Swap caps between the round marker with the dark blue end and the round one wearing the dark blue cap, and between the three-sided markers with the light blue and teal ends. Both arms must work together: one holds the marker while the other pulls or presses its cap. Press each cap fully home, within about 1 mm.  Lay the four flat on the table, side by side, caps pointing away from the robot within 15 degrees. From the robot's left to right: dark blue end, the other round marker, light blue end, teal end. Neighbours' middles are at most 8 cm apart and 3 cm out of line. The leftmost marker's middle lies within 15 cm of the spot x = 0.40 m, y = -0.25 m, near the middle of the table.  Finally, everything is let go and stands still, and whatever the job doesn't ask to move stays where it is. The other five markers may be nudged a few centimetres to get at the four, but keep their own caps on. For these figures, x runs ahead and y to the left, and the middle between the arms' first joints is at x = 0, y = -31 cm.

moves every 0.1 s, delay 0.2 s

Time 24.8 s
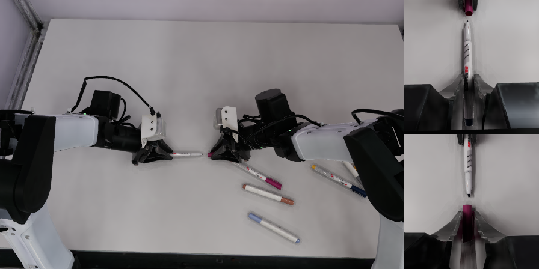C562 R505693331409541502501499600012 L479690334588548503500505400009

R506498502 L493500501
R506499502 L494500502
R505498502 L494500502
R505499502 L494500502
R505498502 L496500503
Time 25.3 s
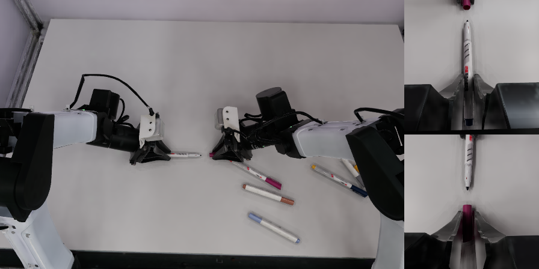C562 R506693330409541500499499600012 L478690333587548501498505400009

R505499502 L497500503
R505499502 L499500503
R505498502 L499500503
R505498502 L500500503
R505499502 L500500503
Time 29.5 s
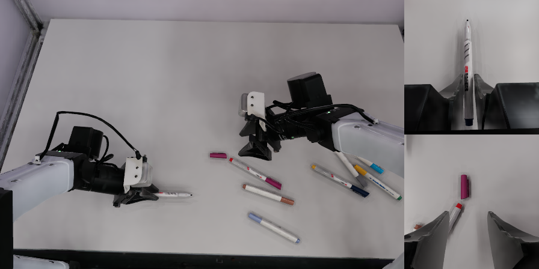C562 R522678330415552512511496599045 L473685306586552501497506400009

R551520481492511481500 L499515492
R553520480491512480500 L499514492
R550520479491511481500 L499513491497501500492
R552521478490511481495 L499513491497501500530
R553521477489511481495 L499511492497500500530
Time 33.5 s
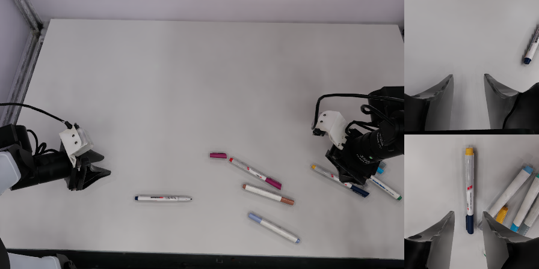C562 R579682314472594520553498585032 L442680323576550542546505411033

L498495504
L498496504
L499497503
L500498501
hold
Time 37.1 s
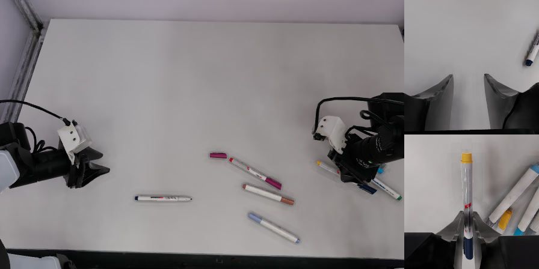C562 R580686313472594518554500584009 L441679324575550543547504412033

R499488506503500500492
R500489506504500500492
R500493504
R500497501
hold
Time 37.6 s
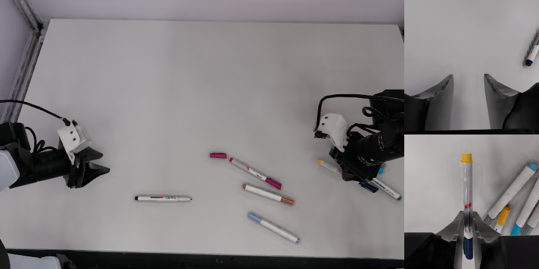C562 R580683313472594519554499584009 L441679324575550543547504412033

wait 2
R487501501500498500492
R474501501500496500492
R461501501500494500492
R455501502500494500492
R458501505501496499492
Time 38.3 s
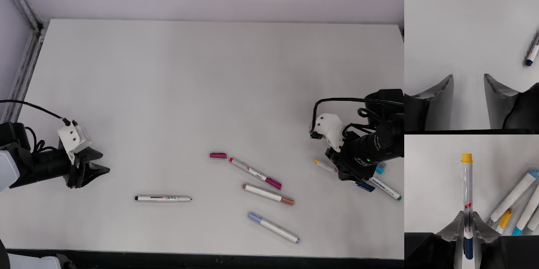C562 R576682313471594518550499586009 L441679324575550543547504412033

R459503507501497499492
R459505507500497498492
R460506507500498498492
R459506508501498498492
R458506508501498498492
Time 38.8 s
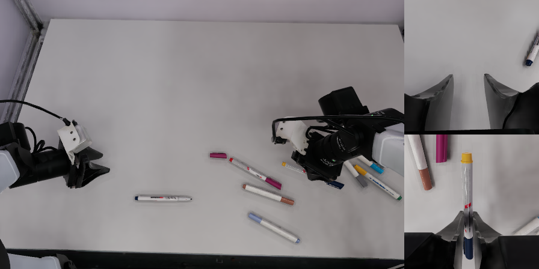C562 R558681312467593514539500592009 L441679324575550543547504412033

R458506508502497498492
R457506508502497498492
R457506508502497498492
R458506508502497498492
R456506509502497498492
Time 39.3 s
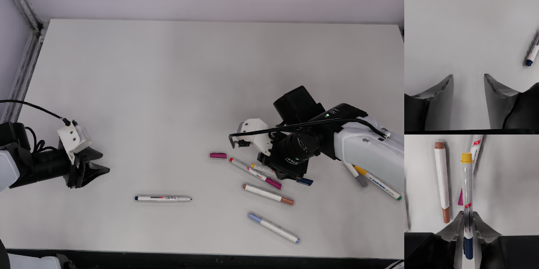C562 R541681313466594511530500595009 L441679324575550543547504412033

R456507508502497498492
R457507507502497498492
R457507505501496497492
R458508505501496497492
R459508504500496497492
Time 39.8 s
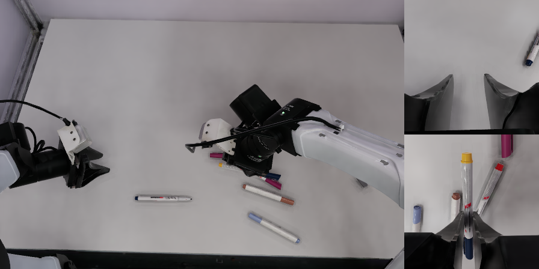C562 R521681315465593509521499598009 L441679324575550543547504412033

R460510502500496496492
R461510501500496496492
R461510501500495496492
R461511500500495496492
R461512501500495495492
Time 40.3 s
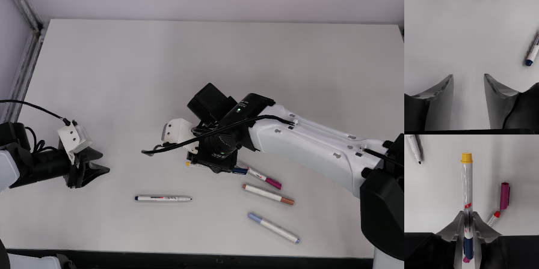C562 R504681316463593507513498599009 L441679324575550543547504412033

R466513501500496495492
R473519500499497495492
R479525499499498495492
R490528500499499495492
R496530500500500495492
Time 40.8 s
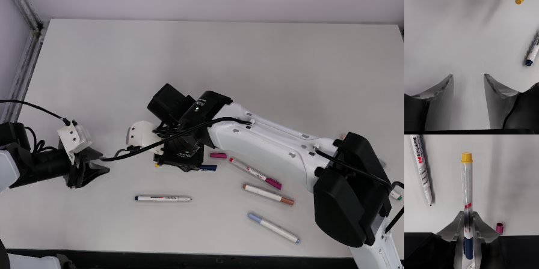C562 R488682317462593504504498600009 L441679324575550543547504412033

R501524500500501496492
R501518502501501497492
R501516502501501497492
R501516502501501497492
R501521502501501497492
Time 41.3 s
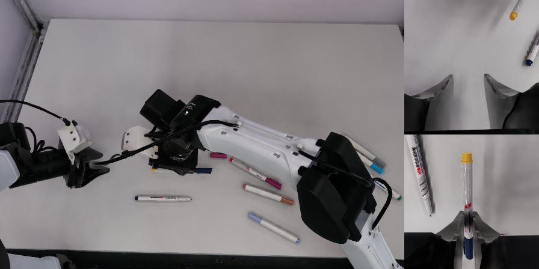C562 R486686317464593502503499600009 L441679324575550543547504412033

R501526502501501497492
R501527501
R502526501
R501520501
R500516501
R501513501501501499524
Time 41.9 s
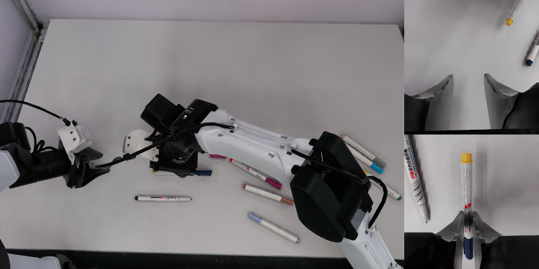C562 R486690317465594502503499600009 L441679324575550543547504412033

R502513500501501498524
R502512500501501498521
R501508500
R500503500
hold
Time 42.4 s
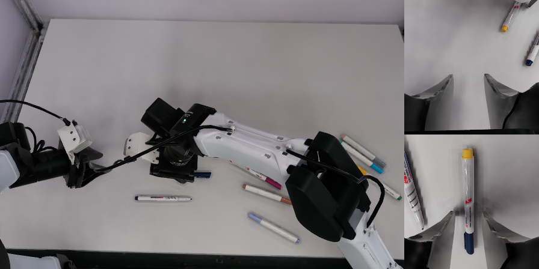C562 R486694317466594503503498600031 L441679324575550543547504412033

R500498501
R501498500
R501498500
R501492500
R500485500
R501480500
R501476500500500502500
R503474501500500509500
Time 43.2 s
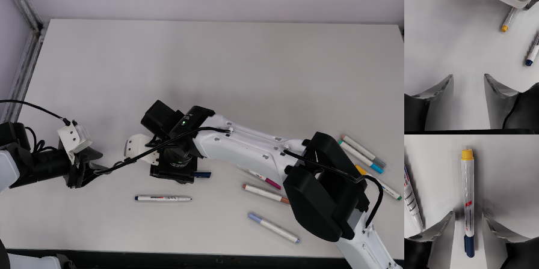C562 R486694317467594503504498600031 L441679324575550543547504412033

R505473502501500515500
R507473501501500523500
R506472504501500529500
R501474509502499534500 L511502499499505500500
R495473511504498537500 L523503498499509500500
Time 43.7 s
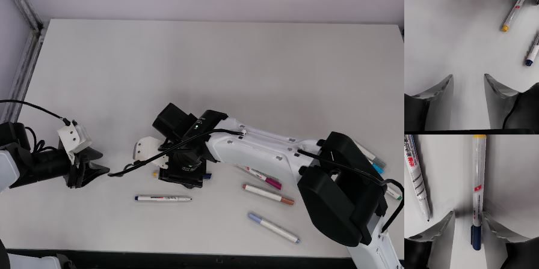C562 R492694314462592501505501600031 L441679324575550543547504412033

R492474511505497537500 L536505497499514500500
R492475510505497535500 L544508496499517500500
R491475509505497530500 L537509496498514500500
R493476509505497528500 L537511496497513500500
R495477509505498527500 L538512496497514500500
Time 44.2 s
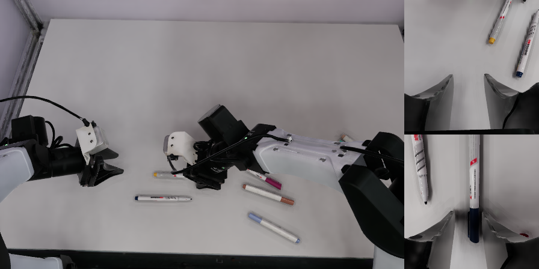C562 R496694314434575503507503600031 L452678323581550532533507406033

R497478508504498526500 L539512496497514500500
R498478508504499523500 L537512497497513501500
R498479508504499520500 L532510499498511501500
R498479507504499517500 L528508501499510501500
R499480507504499514500 L523508501499508501500
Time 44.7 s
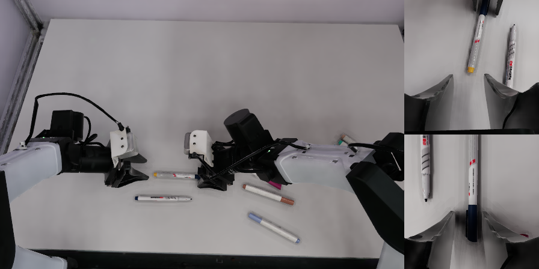C562 R497693314418557503506503600031 L467681320586549514514505401033

R498480506503499512500 L515508501498505501500
R496480505503498509500 L513508500498504502500
R495480504503498508500 L511508500498503502500
R495481503503497507500 L512508500498504502500
R496482503503498506500 L510508500497503502500
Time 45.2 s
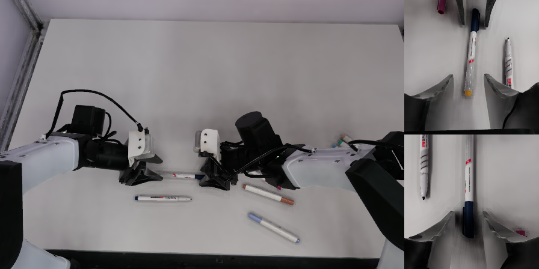C562 R498693315413549505507502600031 L475682320587549506503506400033

R497484503503498505500 L509508500497503502500
R498487503502499504500 L509508499497503502500
R498491502502499503500 L509509499497503502500
R499496501 L506509499497502502500
L503508500498501502500
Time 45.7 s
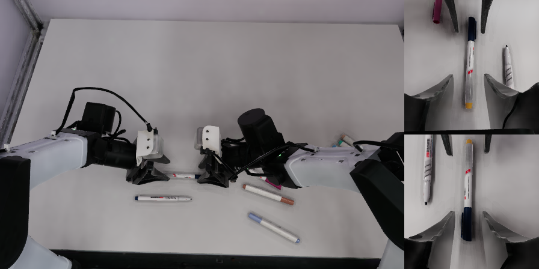C562 R496688316410544505505500600031 L480682320587549501497506400033

R501502500 L501507500
R501502500 L501507500
R501502500 L501507500
R501502500 L501507500
R501502500 L500506499
L500504500
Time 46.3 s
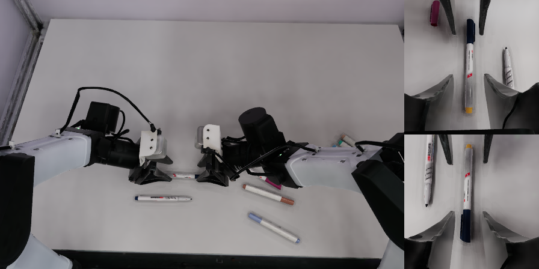C562 R496688316410543504505500600031 L480683320587549500496506400033

L500502500
hold
hold
hold
hold
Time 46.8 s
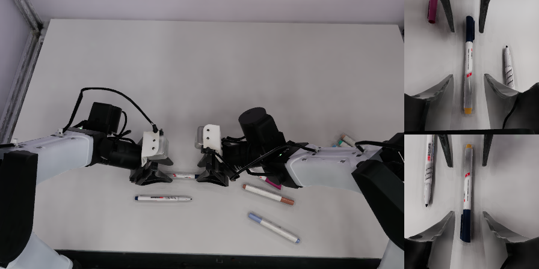C562 R496688316410543504505500600031 L481684320586551499496505400033

R502506499500502499500 L501505500499502500500
R503510498 L503509500499503500500
R504512498500503499500 L504510500500504499500
R502511501500503500500 L503509498501504499500
R500510503501503500500 L502507499502504499500
R499512503 L501506501503503499500
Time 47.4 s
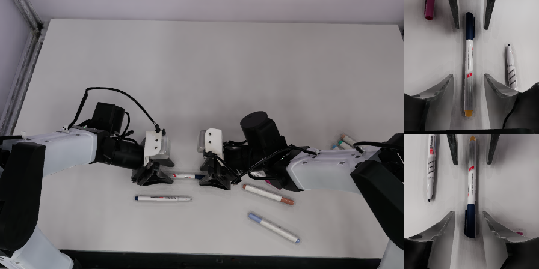C562 R498690315410544505505501600031 L481688320586551496495501400033

R499513503 L501505501503502498500
R499516502499502498500 L501504500503502498500
R499518501498502498500 L502504500503502498500
R500516501498502498492 L501503498502502498491
R500514501498502498492 L501503497501502499491
